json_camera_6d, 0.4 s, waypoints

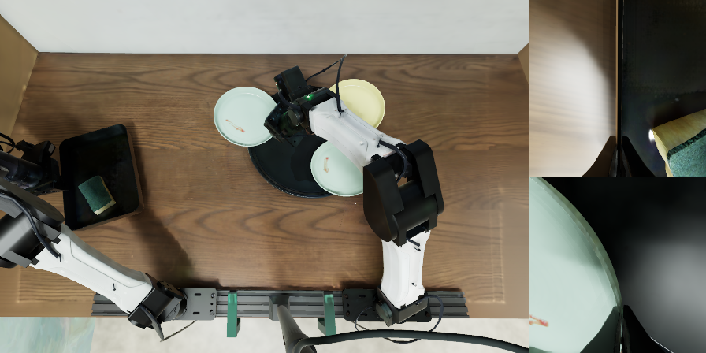R 27 -120 801, -35 10 93, 75 63 22, 3. L -519 27 751, 19 31 93, 93 -36 -7, 3. Camera 787, 0 -32 -95
{"right": {"position": [0.027, -0.120, 0.801], "rotation": [0.564, -0.772, 0.294, 0.747, 0.628, 0.215], "gripper": 0.003}, "left": {"position": [-0.519, 0.027, 0.751], "rotation": [-0.317, -0.877, 0.361, 0.929, -0.363, -0.068], "gripper": 0.003}}

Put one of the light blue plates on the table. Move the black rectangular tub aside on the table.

{"right": {"position": [-0.037, -0.088, 0.763], "rotation": [0.522, -0.809, 0.271, 0.785, 0.579, 0.218], "gripper": 0.000}, "left": {"position": [-0.569, 0.060, 0.744], "rotation": [-0.427, -0.852, 0.304, 0.884, -0.464, -0.060], "gripper": 0.000}}
